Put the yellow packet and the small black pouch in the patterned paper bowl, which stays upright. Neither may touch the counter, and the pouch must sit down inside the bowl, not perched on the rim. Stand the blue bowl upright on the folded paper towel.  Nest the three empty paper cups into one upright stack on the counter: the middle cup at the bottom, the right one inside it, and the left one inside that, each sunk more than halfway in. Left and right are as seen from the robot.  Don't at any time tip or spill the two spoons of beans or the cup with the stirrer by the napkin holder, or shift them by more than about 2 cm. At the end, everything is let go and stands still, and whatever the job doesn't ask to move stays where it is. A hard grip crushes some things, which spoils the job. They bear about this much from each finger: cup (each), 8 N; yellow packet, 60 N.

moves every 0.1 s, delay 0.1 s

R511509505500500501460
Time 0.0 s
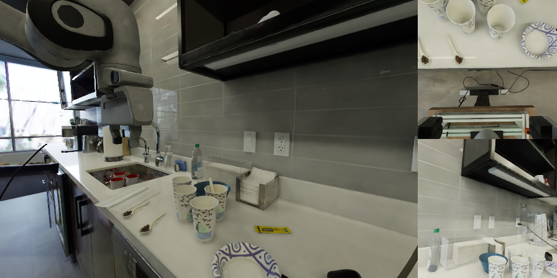C506 R454513345501600501574500433079e373457256

R522518510501500501460
R540532518501500502466
R554544524501499504487
R564553528500498505506
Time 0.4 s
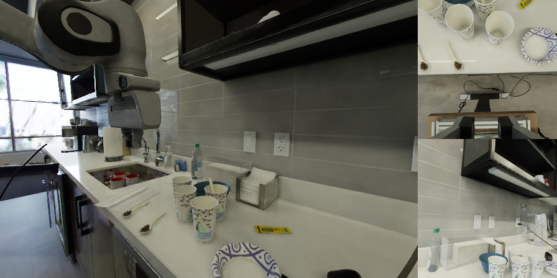C506 R459516348502600505573502432023e376455259

R570556530499498506500
R573554532499498506500
R574552534499498506500
R572550535500498506500
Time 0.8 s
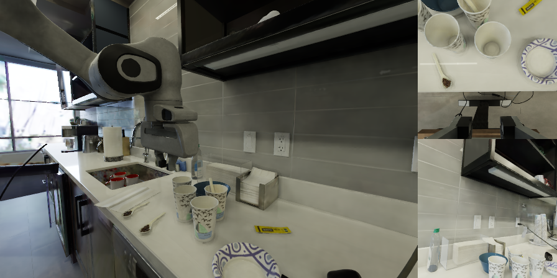C506 R479533357498600506574505433025e394449276

R571549534501498506500
R565546531501498505500
R559543528501499505500
R545540522500499504500
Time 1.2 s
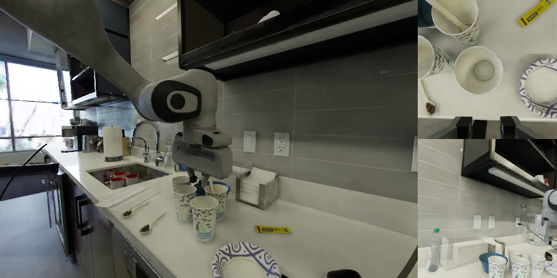C506 R497546365494600507574509434025e412449293

R534537517501499503500
R521531511
R512525507
R507515503
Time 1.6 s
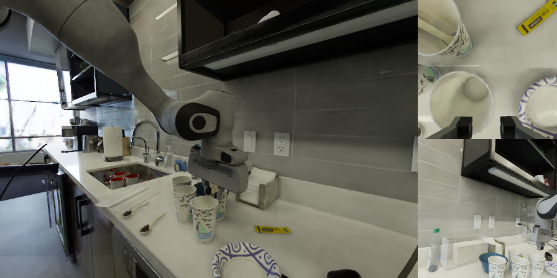C506 R504556370493599507574510434025e420453302

R505508501
R504503501
R504503501
R504503501
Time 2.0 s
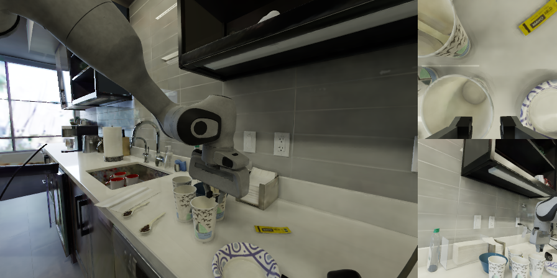C506 R505557370492599507574511434025e422453304

R503504501
R502504501
R500503502
hold
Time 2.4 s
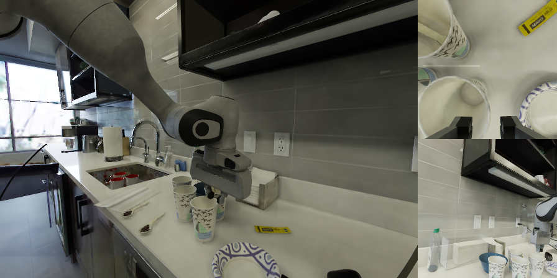C506 R506558370492599508574512434025e423454304

hold
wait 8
R499507499
R498514498
R498522499
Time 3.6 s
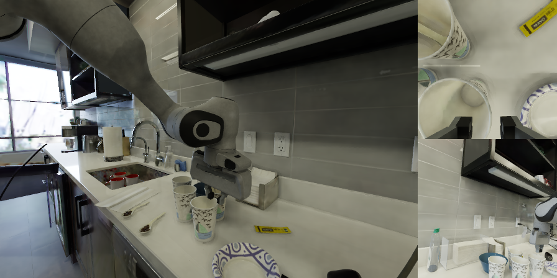C506 R506559370492599508575512434025e423454305

R496529499
R496529499
R495525499
R496516499
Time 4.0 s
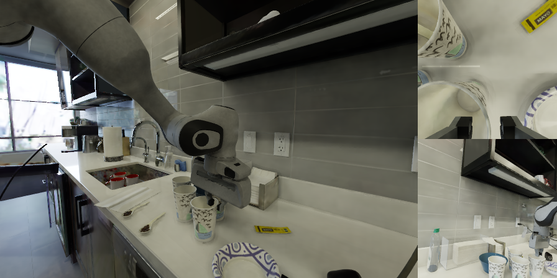C506 R506565370492599508574512434025e425455306

R496509499
R497504499
R497503499
R497503499
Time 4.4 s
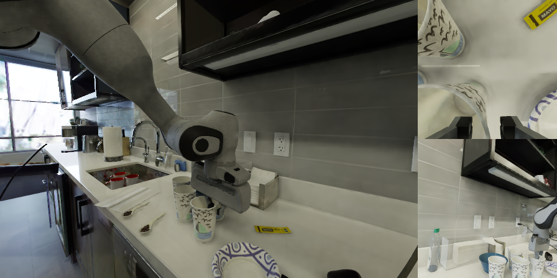C506 R506567371491599508574511434025e426456308

R497503498
R497502498
R498501499
R498500499
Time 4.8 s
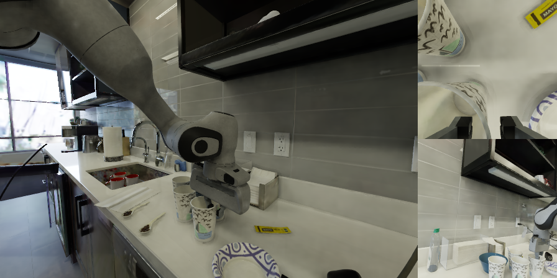C506 R505568370491599508575512434025e426456308

hold
hold
hold
hold
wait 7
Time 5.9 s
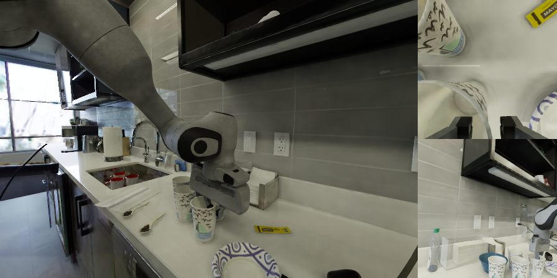C506 R505568370492599508575512434025e426456307

hold
R500500500499500500483
R500500500499500500483
R500500500499500500494
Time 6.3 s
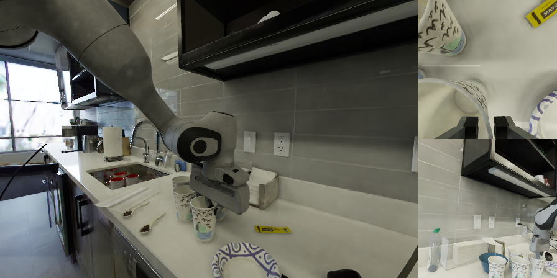C506 R505568370492599508575512434008e426456307

R500500500499500500506
hold
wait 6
R500484500
R501469501
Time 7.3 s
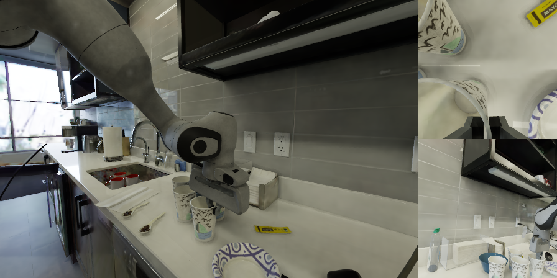C506 R505568370491599508575511435004e425456307

R498445505501500501500
R497426510
R493414515502501501500
R490411519502502501500
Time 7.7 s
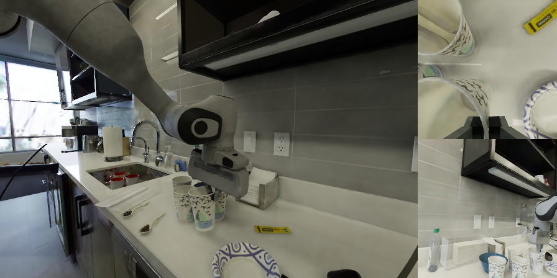C506 R503554371490599508575513436004e421453303

R482421530503502502500
R476434540503501503500
R471464549503501503500
R469490555502501504500
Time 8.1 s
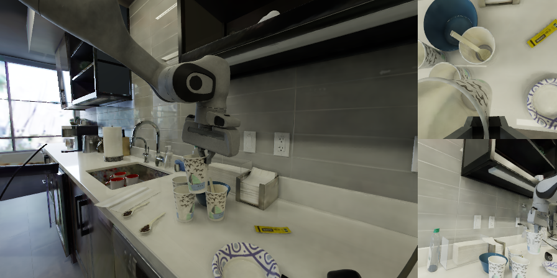C506 R496527380489599511575516436004e414450297

R472510551502502504500
R477519545502502505500
R488520536503502504500
R496517529503502503500
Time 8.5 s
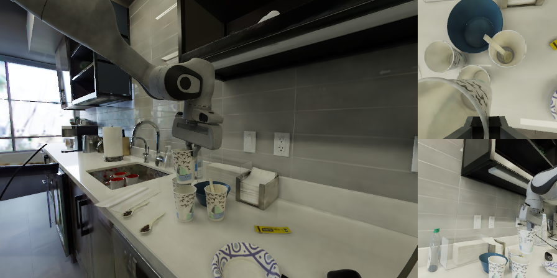C506 R485529391486598511575518437004e413450299

R502512521503503502500
R504506516503503502500
R504503514503503501500
R504501513503502501500
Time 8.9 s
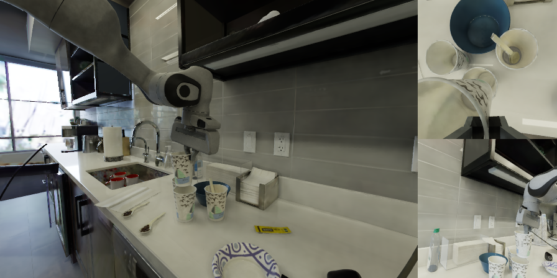C506 R485532393485598511575518437004e414451301

R504501513503502501500
R504501512503502501500
R504502511502502501500
R504503508
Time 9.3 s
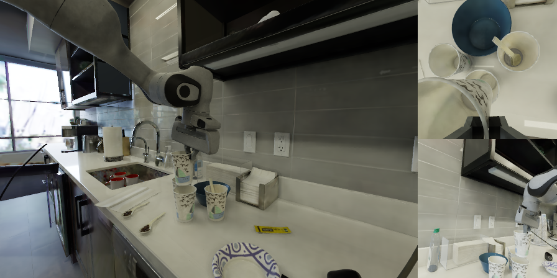C506 R485532395485598513574520436004e414451302

R503502505
R502501502
hold
hold
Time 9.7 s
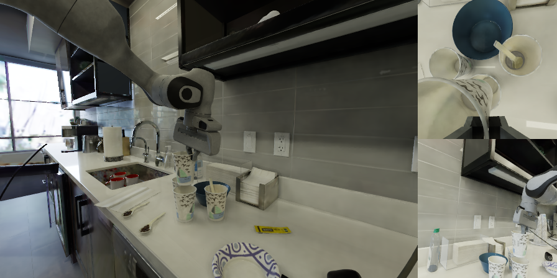C506 R486533397484598514574521436004e416452303

R499498498
R499499498
R499499498
R499499498
R499499498
R498499498
R498499498
R498512498
R498524497
R498537497
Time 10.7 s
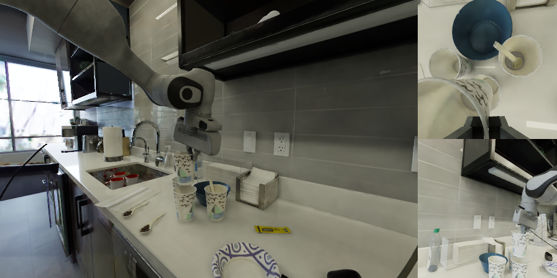C506 R486533397485598514573521435004e416452304

R498548497
R499553498
R500554499
R500549499
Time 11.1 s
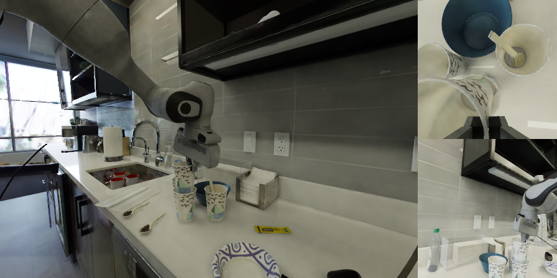C506 R486544396485598513572520434004e417453306

R500544499501497500500
R500534499501497500500
R500526500501497500500
R499516500501497499500
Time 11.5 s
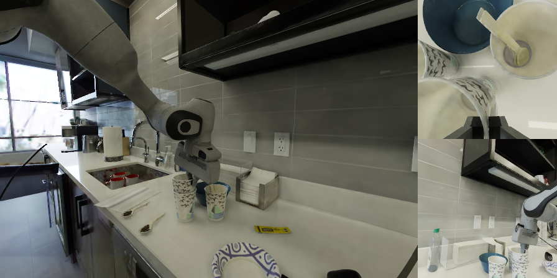C506 R486556396484598513571520433004e420455310

R499510500502496499500
R499507500502496499500
R499506499501497499500
R499506499501497500500
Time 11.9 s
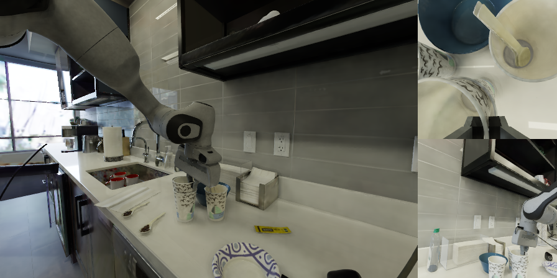C506 R486558396484598513572520433004e421455311

R498506499501497500500
R499505499501497500500
R499504499
R500503500
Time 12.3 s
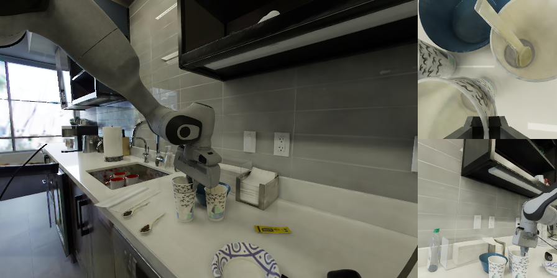C506 R486559396484598513573521435004e421455311

hold
hold
hold
R502499499
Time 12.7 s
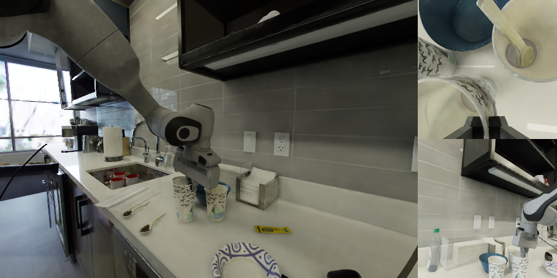C506 R485560396484598513574521436004e421455311

hold
hold
hold
hold
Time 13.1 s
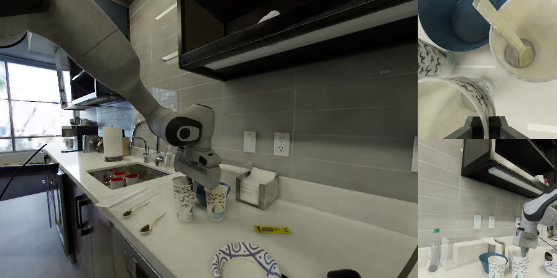C506 R486560396484598514574521436004e421455311

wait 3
R500499500500500500523
R500499500500500500523
R500499500500500500512
hold
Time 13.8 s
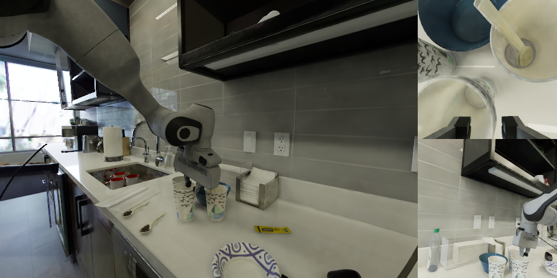C506 R486560396484598514574521436028e421455311

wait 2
R499485502
R498472503
R487467519497495495500
R475466534494489491500
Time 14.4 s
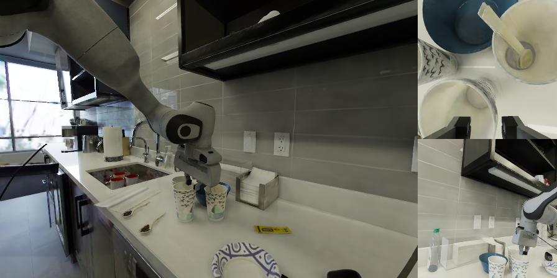C506 R486557397484598514574521436028e421455311

R463478550491486487500
R456490561489485486500
R456501564489486486500
R461508565490488487500
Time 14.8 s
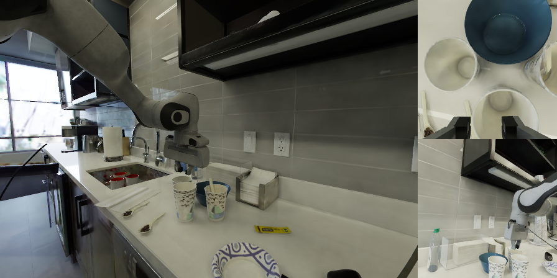C506 R472548413495600506586507450028e417456314

R471513560491489488500
R478515555491490488500
R487519542492493490500
R492523533493495491500
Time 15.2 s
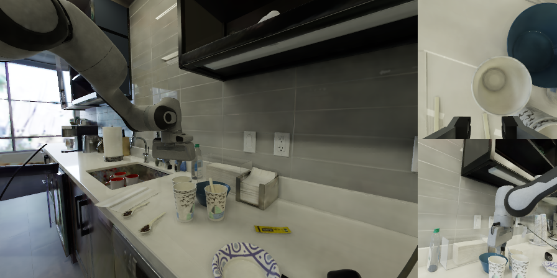C506 R462551427503600501592497461028e417460322

R499522520495498493500
R503520512496500495500
R505512506498502495500
R505506504498502495500
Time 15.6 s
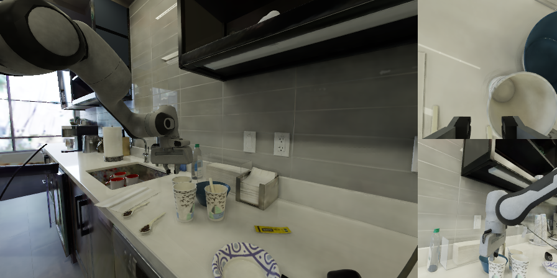C506 R460558433506600497594493466028e418464329

R504501504499502495500
R504500504499502495500
R503500504499502496500
R503501503499502496500
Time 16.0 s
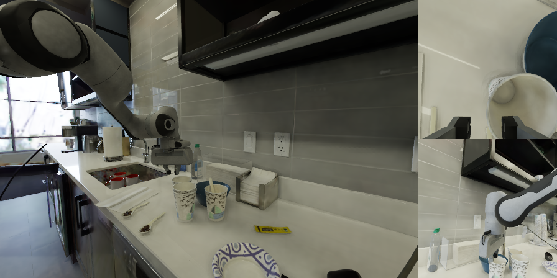C506 R461558433508600497593492465028e418465330

R502502503499502497500
R501502503
R500502502
hold
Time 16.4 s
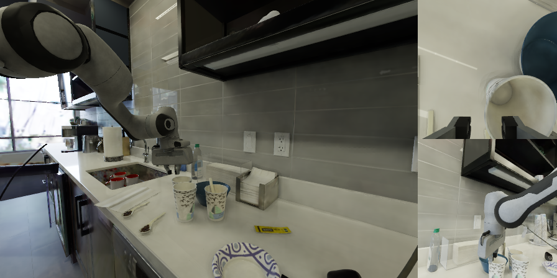C506 R461558434510599496593489464028e418465330

hold
hold
hold
hold
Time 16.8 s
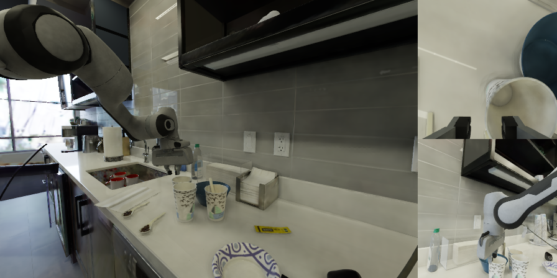C506 R461558434510599496592489464028e418465331

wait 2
R501507498
R503514497
R504522496
R505528497
R504527498
R503524498
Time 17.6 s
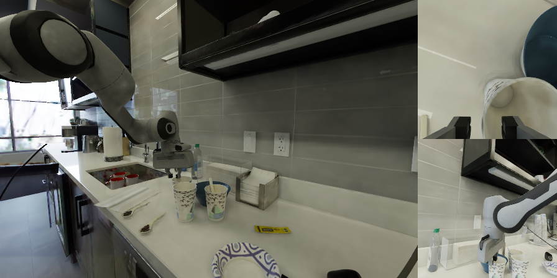C506 R462563434510599494592489463028e419467332

R501516497
R501508497
R500503497
R500501497
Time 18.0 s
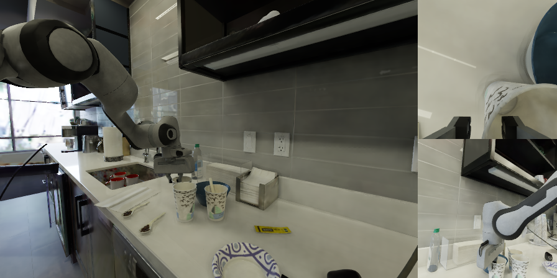C506 R463568434510599494592489464028e420469334

R500501497
R500501496
R500501496
R500501495
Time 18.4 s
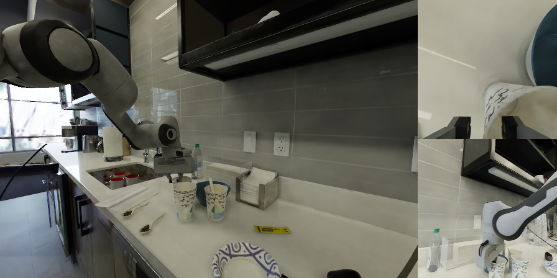C506 R463568434510599495593489464028e420469334

R500499495
R500497496
R499496497
R499497498
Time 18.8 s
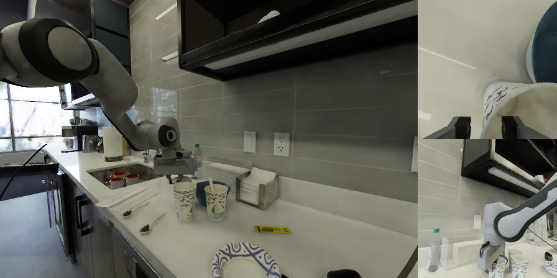C506 R463568433510599495592489464028e420468334

R498498499
R499500500
hold
R499502502
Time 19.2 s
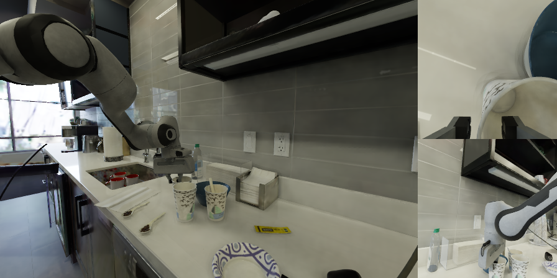C506 R463568433510599496592489464028e419467333

R500502502
R500501502
R501501501
R501501501
R501501501
R500501501
R500501502
R500501502500500500480
R501501501500500500480
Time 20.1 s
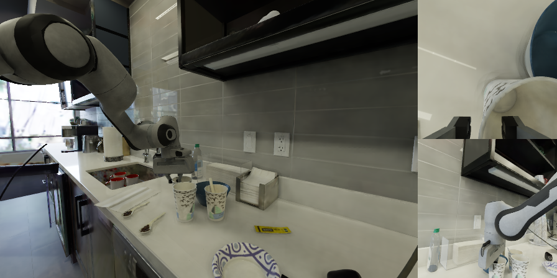C506 R463568433510599496593489464020e419467333

R501501501
R501501501500500500506
R501501501500500500505
R501501501500500500505
R501501501500500500505
R501501501500500500505
R501500502500500499505
R501500502500500499505
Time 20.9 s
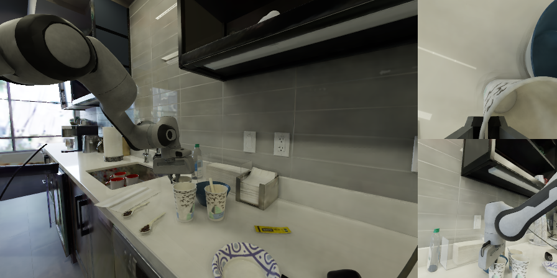C506 R463568433510599495593489464003e420468333

R500499502500500500505
R500500502500500500505
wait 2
R500483501
R500466501
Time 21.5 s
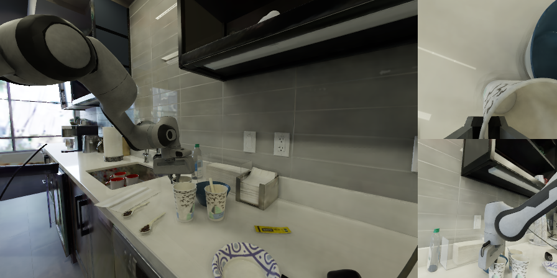C506 R463568433511599496593489464003e419467333

R499441499
R497420497
R496406492
R494400489
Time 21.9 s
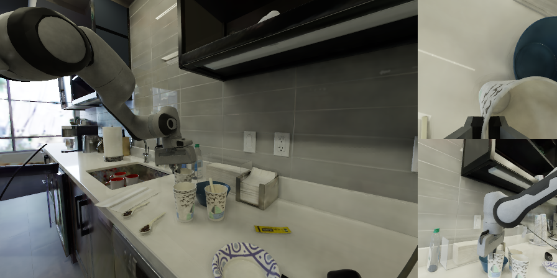C506 R465550435512599496592487463004e418464329

R498412472499498501500
R502426456499498500500
R506458440498498499500
R509484428497498498500
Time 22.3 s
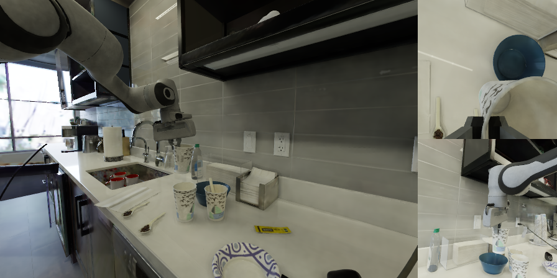C506 R466527430514599496592485462004e415459321

R508507428497498498500
R504518433497498498500
R500519447498498498500
R497515459499497498500
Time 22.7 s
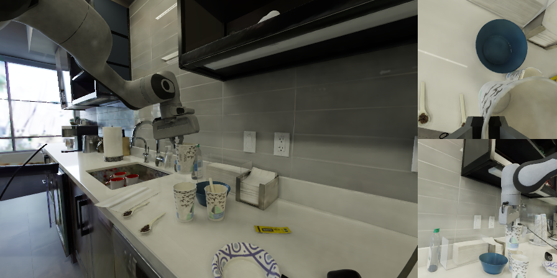C506 R471527413517598493591481462004e412453311

R495509471
R494503479
R495500484
R496499486
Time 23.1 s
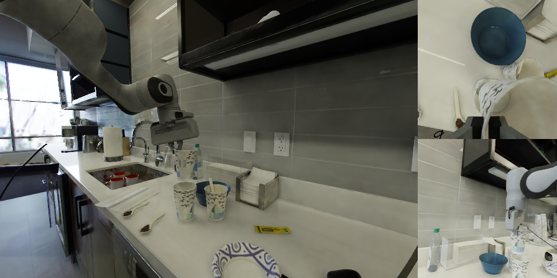C506 R471530409518598492591480463004e410452307

R496499487
R496499487
R496499487
R497499490
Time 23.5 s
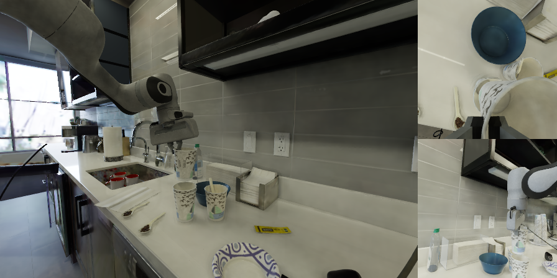C506 R470529407519598493591480464004e409451306

R498500494
R499501498
hold
R501502503
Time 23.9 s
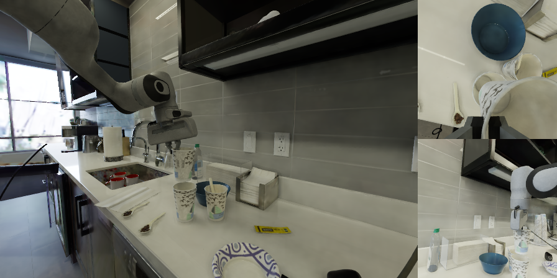C506 R470529405519598493591480465004e408450303

R501501503
R501501503
R501501503
R501501503
R501501503
R501501503
R501501503
R501513503
R501525502
R500537501
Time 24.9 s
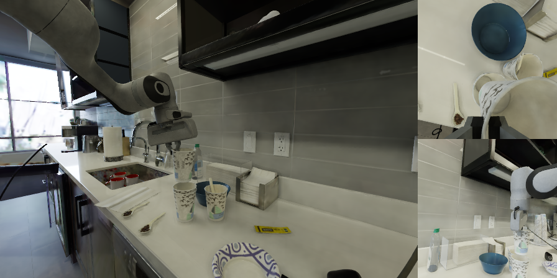C506 R470531406519598493592480465004e409451305

R499545499
R499548497
R499547497
R499541496
